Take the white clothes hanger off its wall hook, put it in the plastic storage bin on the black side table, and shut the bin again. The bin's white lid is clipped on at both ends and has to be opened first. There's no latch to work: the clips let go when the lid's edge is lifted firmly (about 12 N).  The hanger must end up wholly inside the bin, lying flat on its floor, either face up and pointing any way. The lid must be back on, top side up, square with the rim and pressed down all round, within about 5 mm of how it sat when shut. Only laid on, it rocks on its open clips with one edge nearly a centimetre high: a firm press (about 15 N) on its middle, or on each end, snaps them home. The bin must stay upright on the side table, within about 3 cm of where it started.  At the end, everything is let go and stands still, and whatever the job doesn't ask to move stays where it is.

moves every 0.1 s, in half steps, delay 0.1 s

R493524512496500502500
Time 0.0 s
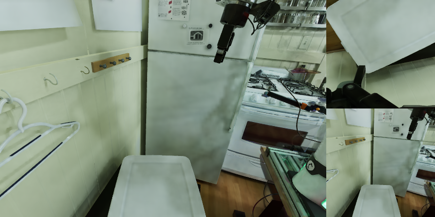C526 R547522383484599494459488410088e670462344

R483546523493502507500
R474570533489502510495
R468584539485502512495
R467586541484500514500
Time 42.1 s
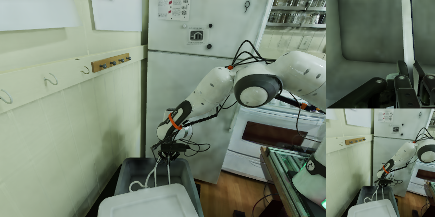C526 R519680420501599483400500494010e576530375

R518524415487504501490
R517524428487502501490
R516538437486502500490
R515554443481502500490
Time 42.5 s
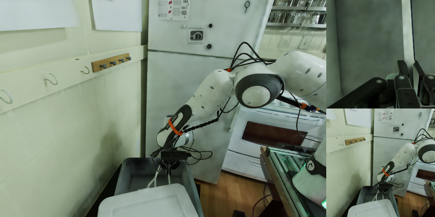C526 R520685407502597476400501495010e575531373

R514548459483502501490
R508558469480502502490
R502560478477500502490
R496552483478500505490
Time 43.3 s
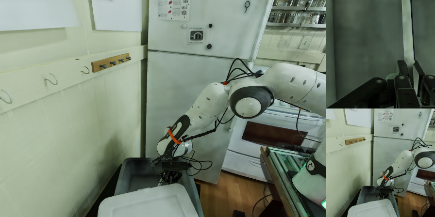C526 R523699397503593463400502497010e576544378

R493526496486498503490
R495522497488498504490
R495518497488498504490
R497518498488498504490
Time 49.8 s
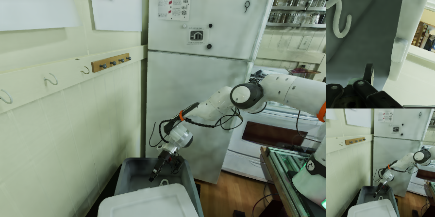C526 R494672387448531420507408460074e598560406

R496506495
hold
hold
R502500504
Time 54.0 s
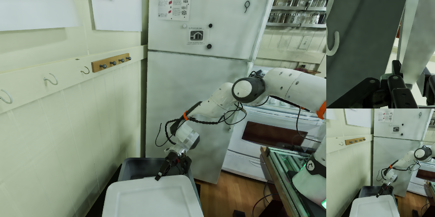C526 R503668386443523421498404473020e600552410

R528434598488518481490
R532440596488518481490
R532448589489518484490
R531454579491516485490
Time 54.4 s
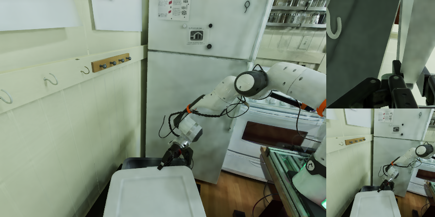C526 R506663398439526425491404475019e603546413

R520460558490512489490
R514462549490510489490
R509464541490510489490
R506464539490510489490
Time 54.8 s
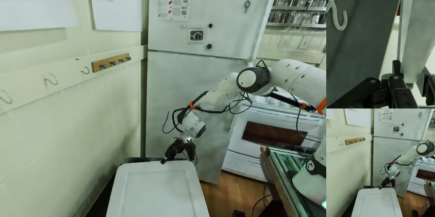C526 R509661405437527428486404476019e606543415

R506464539491510492490
R505464541491510492490
R507464542491510492490
R507464542491510492490
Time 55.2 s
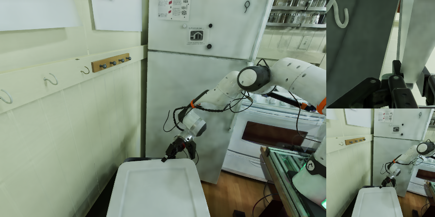C526 R510660407436528429484404477019e607542415

R506466539491508492490
R503466533493508493490
R503468525493506493490
R501470522492506495490
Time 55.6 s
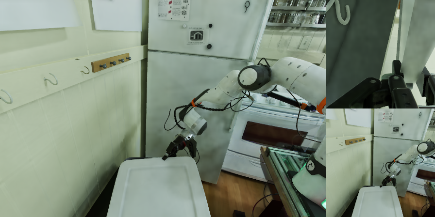C526 R511659410435529430482404477019e607541416

R500472519492506495490
R500472519492506495490
R500472519493504496490
R499476513494504498490
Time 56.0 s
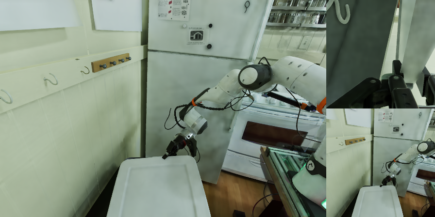C526 R511658411435529430480404478019e608540416

R500482504
R499492497
R500498493
R498502492
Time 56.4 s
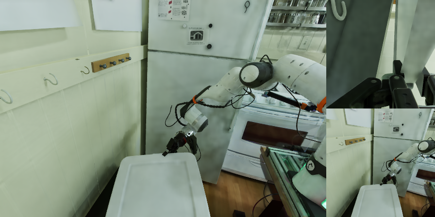C526 R511656414434529431479404480018e608538417

R497502493
R497502493
R496504495
R498504496
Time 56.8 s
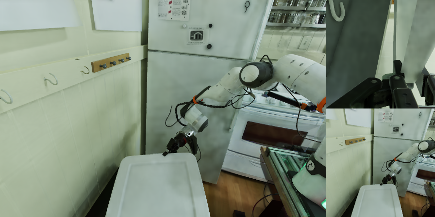C526 R511655413434528431479404481018e609538417

R498504496
R498504496
R498504496
R498504496
R498504496
R498504499
R497504501
R499504502
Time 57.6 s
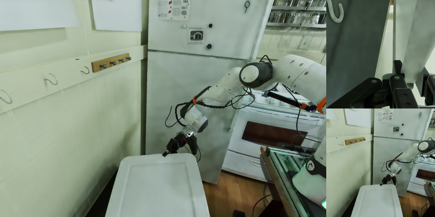C526 R511655412434527430480404482018e608538417

R499504502
R499504502
R498502518503498499490
R497500531503496499490
R496498554503494499490
R500498575501492498490
R503502589500494496490
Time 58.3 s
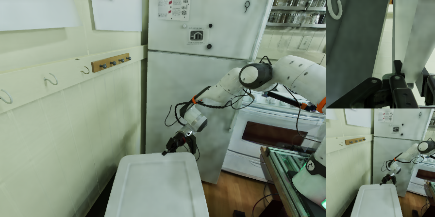C526 R510654415434527430482404481017e608540417

R505506593499494494490
R505510586500496493490
R506512577500496493490
R507514561502496494490
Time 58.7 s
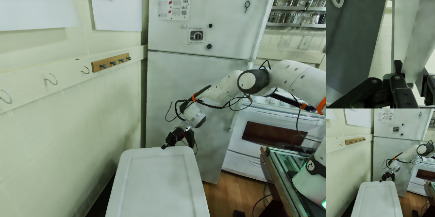C526 R509653426435526429483403481017e609545417

R507514549502496494490
R507522538504494500490
R510530530507494504490
R510542525511490509490
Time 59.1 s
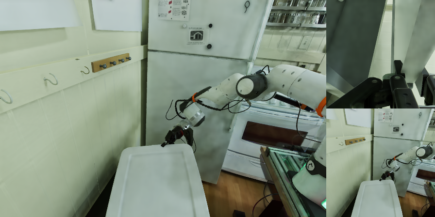C526 R509654430435525428484403481017e609552417

R509552523514488516490
R511560521518488516490
R512568519521488516490
R513558517520490510490
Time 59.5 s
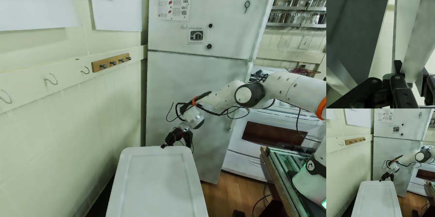C526 R509659432435522427492403478017e610561415

R509554515520492506490
R507546511521494504490
R505542510521494504490
R505540510521494501490
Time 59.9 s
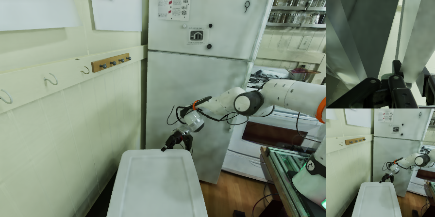C526 R509665433434523428495403475019e611569412

R505538510521494501490
R505540510522496499490
R505542510522496499490
R505544510520496498490e489510488
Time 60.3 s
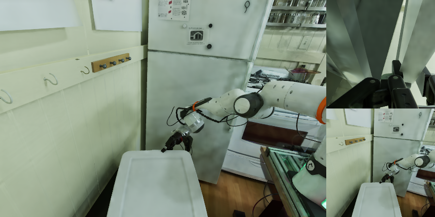C526 R509667433434524429495404472020e611571412

R506544509521496497490
R504540509520496498490e489508488
R502530508517498499490
R502524508514498500490
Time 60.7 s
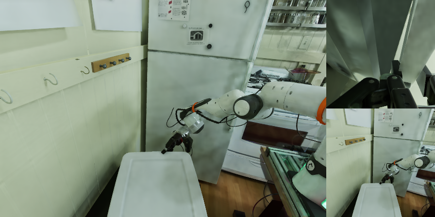C526 R510670433435527429494405469022e610572411

R502522508513498501490
R502522508513498501490
R502522508513498501490
R502518508512498500490
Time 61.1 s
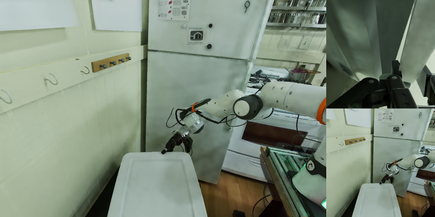C526 R510671433435528429495406467023e610572411

R501512506507498500490
R501506506
R501502506
R501502506
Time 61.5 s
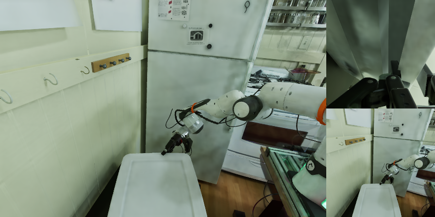C526 R510673434436531430495407464024e609572410

R501500506
R502498504e501496503
R502498504e501494503
R502498504
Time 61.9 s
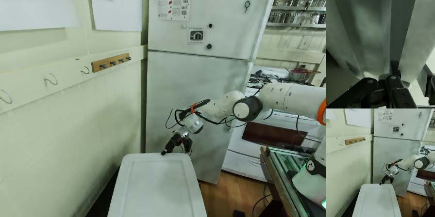C526 R510673434436531430495407463024e609573410

R504494505
R505490503
R506486506500502500517
R508480510501502498517
R506480520503504495521
R508486529504508490515
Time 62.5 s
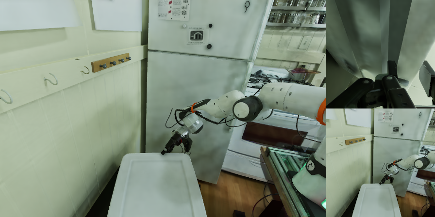C526 R509672434436531430497408462034e609573410

R500500500500500500506
R500500500500500500500
R494490487
R495490485493500500500
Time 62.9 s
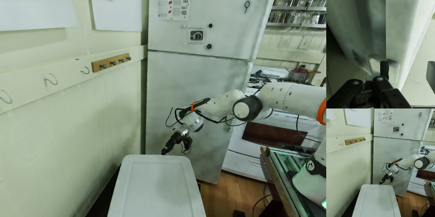C526 R510673438435535432497410457045e609573410

R496492483491500499500
R496492483491500499500
R496492483491500499500
R498476489491500499500
R496458495491500499500
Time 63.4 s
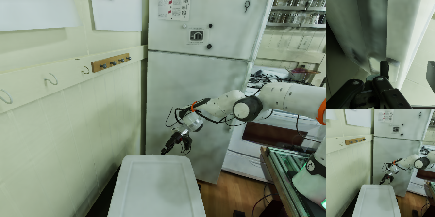C526 R510673438435535432498410456045e609572410

R497426493491500499500
R498394489492500497500
R495392459494498494494
R496400431499498490494
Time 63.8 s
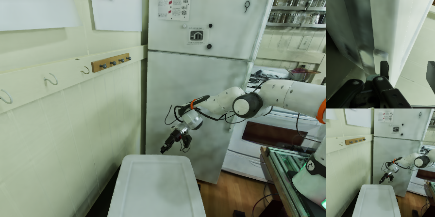C526 R508667439436535432498410456044e608567411

R501424420501500491495
R504452396503498488492
R505470383504498486492
R506480374507498485492
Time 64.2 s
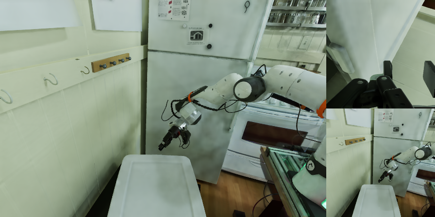C526 R505659432438539431496412453035e604550413

R510480395506500487500
R510478395507498488492
R510476395509498486492
R507478388509498486493
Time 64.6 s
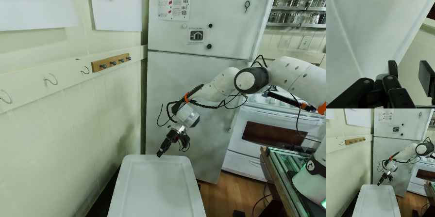C526 R503660418442545432492414449026e599539410

R509476404507498488500
R508478401507498488492
R509478399510498488492
R507480391511498486492
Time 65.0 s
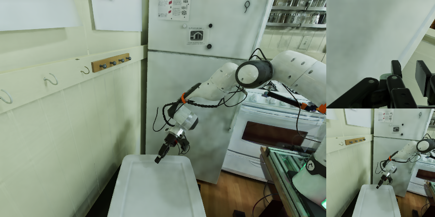C526 R501660406446552433489417445018e595532405

R510478405507498488500
R511478400507498488492
R512478399510498488492
R511480393511498486493
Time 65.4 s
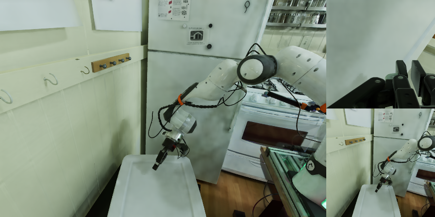C526 R499661394450558435487421440009e591527400

R514480407510498488500
R515486405507498488494
R516494404507500488495
R518500405507500488500
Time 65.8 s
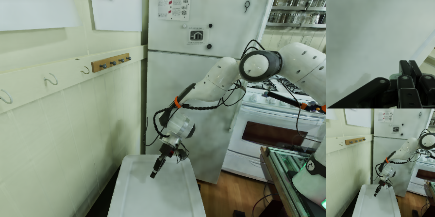C526 R497661382454563438485425435002e587523394

R521516402505500489500
R522528405503500492500
R522530420502502494500
R523536434
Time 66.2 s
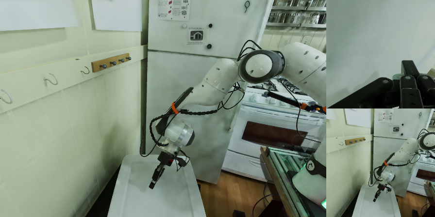C526 R496665370457567439483428433001e584523389

R521538445
R517532461
R513524472
R505518482
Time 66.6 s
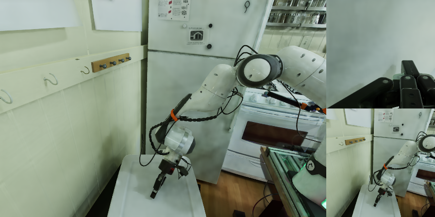C526 R499671364458568440482429432001e582527388

R500514486
R500516486
R500522486
R502532485
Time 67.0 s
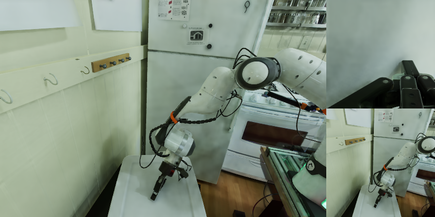C526 R499674364458568440482429432000e582529388

R505544484
R507544485
R510550485
R510548485
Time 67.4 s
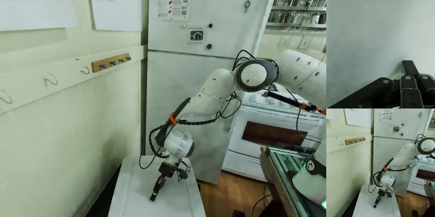C526 R498675364457567439482428433000e582531388

R512556484
R512562484
R512566484
R515572484
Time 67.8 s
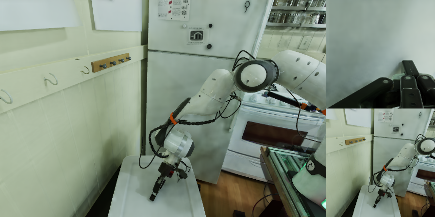C526 R498675364457566439483428433000e582531388

R517576485
R519576486
R521576485
R521576485503502495500
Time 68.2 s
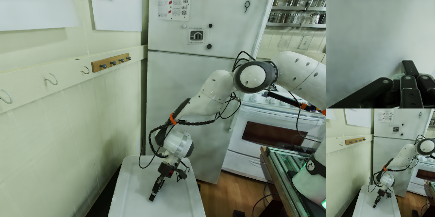C526 R497675364456565438483427434000e582532389

R521574485503502495500
R521574485503502495500
R521576485505502496500
R523576486506502494500
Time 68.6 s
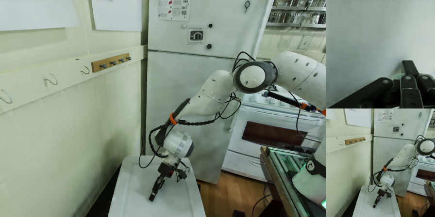C526 R497675364456565438484426434000e582532389

R523576486506502494500
R519548486506502494500
R516522486506502494500
R511478486506502494500
R510438485504502493500
R515398484504502493514
R520360480502502494508
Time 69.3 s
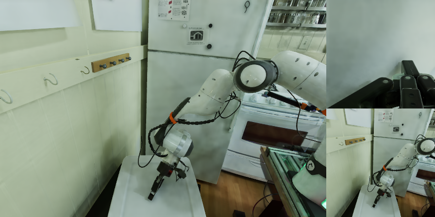C526 R495673364456566439484427433002e582530388

R545338481500502493532
R552370481499502490524
R577374480498504489524
R597376481496504491540
